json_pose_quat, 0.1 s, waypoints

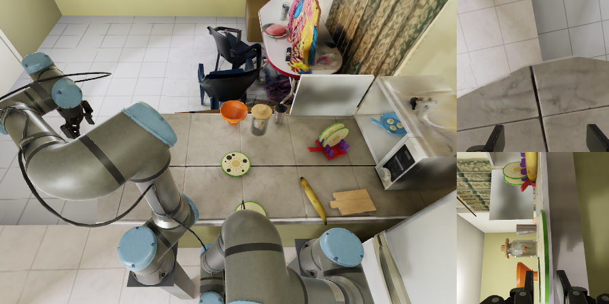R 97 -24 5, 91 -42 -1, -1 0 -100, 26. L 430 581 242, 0 0 -100, 99 -17 0, 79. Camera -191 47 997, 57 -2 -82, -1 -100 1
{"right": {"position": [0.097, -0.024, 0.005], "rotation": [0.380, -0.383, 0.598, -0.593], "gripper": 0.026}, "left": {"position": [0.430, 0.581, 0.242], "rotation": [0.000, 0.765, 0.645, 0.002], "gripper": 0.079}}

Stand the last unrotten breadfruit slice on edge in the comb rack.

{"right": {"position": [0.108, -0.029, 0.004], "rotation": [0.381, -0.383, 0.596, -0.594]}, "left": {"rotation": [-0.001, 0.764, 0.646, 0.002], "gripper": 0.080}}
